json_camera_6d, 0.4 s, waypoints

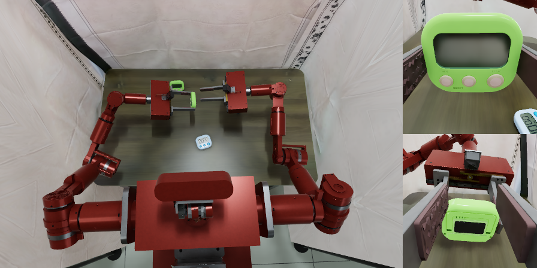R 8 -159 1070, -99 6 9, -3 -95 30, 37. L -42 -138 1121, 97 2 23, 8 91 -40, 68. Camera 1202, -1 -30 -95
{"right": {"position": [0.008, -0.159, 1.070], "rotation": [-0.099, -0.296, -0.950, -0.033, -0.953, 0.301], "gripper": 0.037}, "left": {"position": [-0.042, -0.138, 1.121], "rotation": [0.217, -0.406, -0.888, 0.080, 0.914, -0.399], "gripper": 0.068}}

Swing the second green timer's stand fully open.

{"right": {"position": [0.007, -0.159, 1.070], "rotation": [-0.100, -0.296, -0.950, -0.032, -0.953, 0.301], "gripper": 0.038}, "left": {"position": [-0.040, -0.140, 1.117], "rotation": [0.178, -0.374, -0.910, 0.064, 0.927, -0.369], "gripper": 0.054}}
